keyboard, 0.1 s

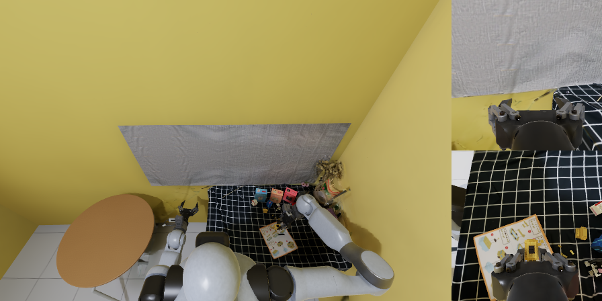R 302 1155 463, -34 94 0, 0 0 100, 27. L -262 1155 643, 12 30 95, 99 0 -12, 90. Camera 1232, -1 71 70, 100 2 0

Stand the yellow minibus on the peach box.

R> d3 r9 w26 e2 x27
